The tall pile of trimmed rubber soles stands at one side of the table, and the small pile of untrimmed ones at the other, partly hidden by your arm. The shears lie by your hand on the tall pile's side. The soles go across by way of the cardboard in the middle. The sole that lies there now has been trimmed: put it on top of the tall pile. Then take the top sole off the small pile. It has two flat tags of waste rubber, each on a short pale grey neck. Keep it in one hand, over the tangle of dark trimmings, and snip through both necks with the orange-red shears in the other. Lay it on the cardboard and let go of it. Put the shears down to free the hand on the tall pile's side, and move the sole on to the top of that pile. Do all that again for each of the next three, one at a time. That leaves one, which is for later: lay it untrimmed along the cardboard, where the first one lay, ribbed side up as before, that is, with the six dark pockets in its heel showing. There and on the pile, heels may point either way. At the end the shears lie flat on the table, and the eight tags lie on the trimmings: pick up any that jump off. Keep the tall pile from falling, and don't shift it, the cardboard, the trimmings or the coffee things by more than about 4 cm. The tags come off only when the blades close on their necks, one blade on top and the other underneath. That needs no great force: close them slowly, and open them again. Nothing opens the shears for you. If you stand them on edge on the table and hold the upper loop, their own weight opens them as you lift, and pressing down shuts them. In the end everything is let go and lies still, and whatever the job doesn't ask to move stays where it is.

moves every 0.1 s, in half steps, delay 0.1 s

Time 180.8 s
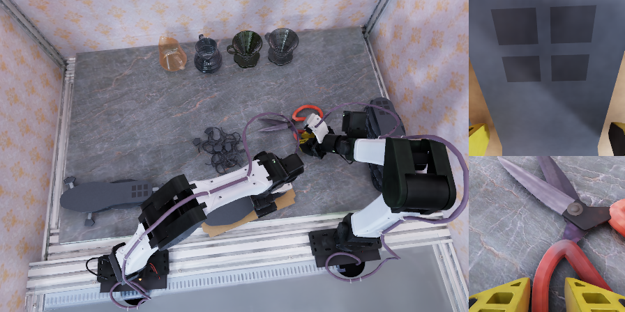C572 R550718338435565540557508581023 L511717289491600497540501408083

R502492490493500498500 L486430493497498505500
R502472493496500498500 L496424498500498500500
R500450497 L505414503503498495500
R500442503502500499500 L507422505504498492500
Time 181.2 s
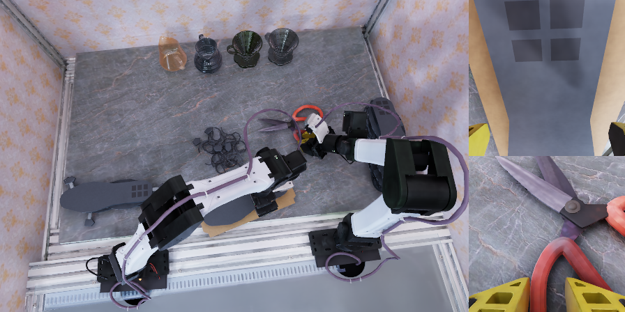C572 R551718337437567539558508581023 L512711290489599497540501408083

R496438514508498501500 L500438500503498495500
R494440521513496503500 L488454492
R492444522514496504500 L488454492
R492444522515496503500 L489454493
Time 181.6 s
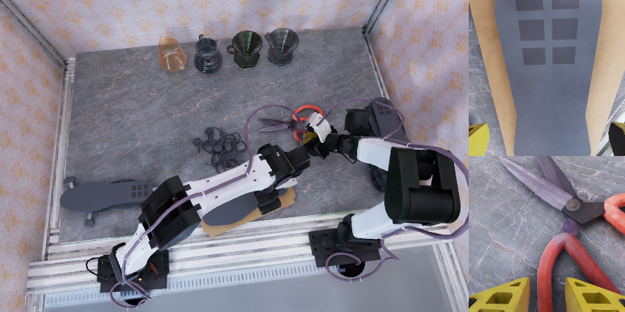C572 R552715336438569538560509580023 L513708291491600498540501408083

R492440525517496504500 L491454495
R492438528518496503500 L493458495
R491442526517496504500 L499468498
R491448523514496504500 L500484500
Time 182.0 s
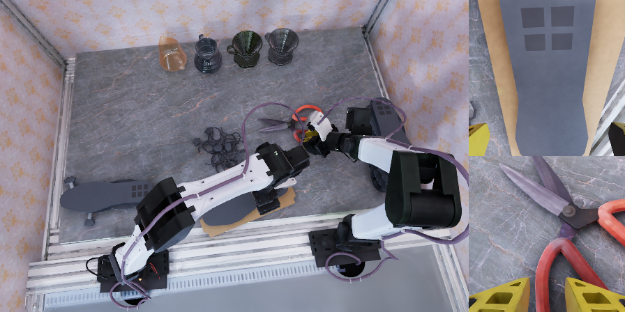C572 R552713337439568540560507580023 L512704290492600498540502408083

R491454520514494504500
R490454519514494504500 L500506500
R490456519514494504500 L500506500
R490454519514494504500 L502506499
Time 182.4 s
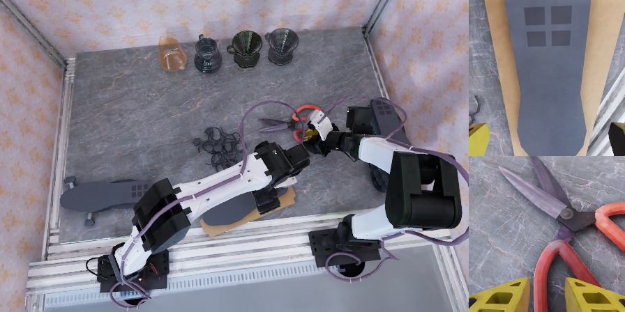C572 R552712337439568540560507580023 L512702290492600498540502408083

R491460518512496505500 L500506500
R489472509508496504500 L500506500
R490488501503496503500 L500506500
R492496496 L502506499
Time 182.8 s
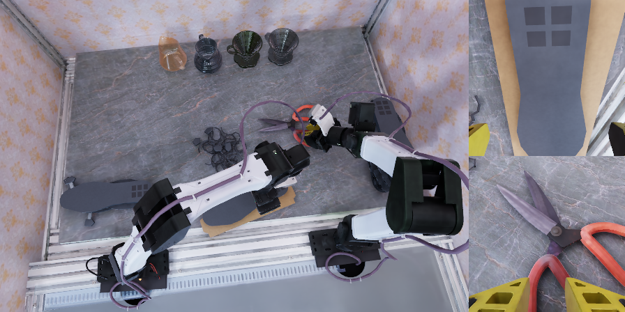C572 R552707340438566543559503580023 L512702290492600498540502408083

R496498498 L500506500
L500504500
L500506500
L500504500
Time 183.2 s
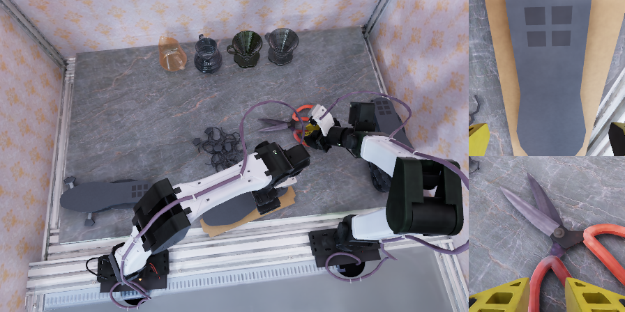C572 R551707339437565543559504581023 L512702290492600498540502409083

L500504500
R492508475489494493540 L478496502500492497509
R488518448476488486540 L455486506503484495509
R483516439473482481540 L433472507505476493506
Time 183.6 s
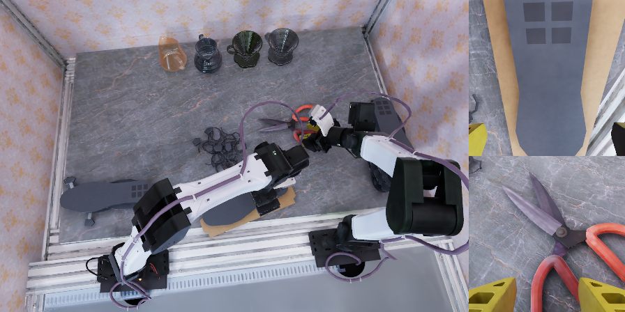C572 R550707338437566540558506581052 L510703289490600497541502409089

R484514440477478475531 L429452515508470488500
R487514443481478474521 L429448521510468487500
R494516453485482476506 L444462518507474489500
R495514457488482476500 L443470513506474492500
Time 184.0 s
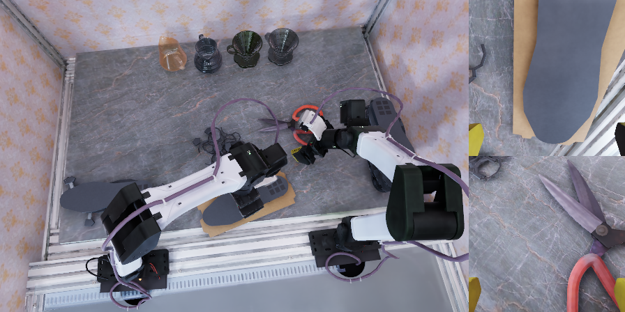C572 R546706331438574527548509587092 L497698288492600498552502415092

R495510460489482475500 L436474511506474495500
R491506461491478474500 L421470508506470495500
R496506467494482477500 L438468513506474495500
R496506464494482477500 L436466514506474495500
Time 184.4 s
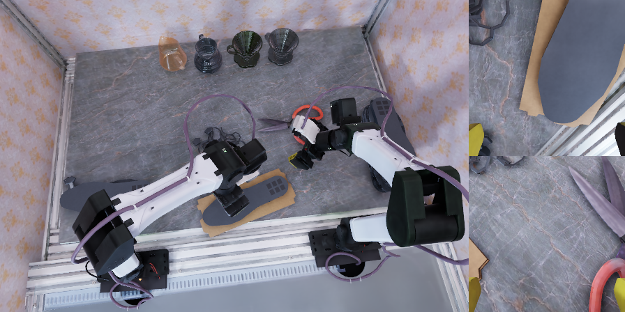C572 R542706326442579518539508592092 L487694288494600498563503422092

R494508461494482474500 L428470511505474496500
R488504458493478472500 L410470505504470499500
R496506467495482475500 L430472504504476499500
R500506469495484475500 L429470502503476500500
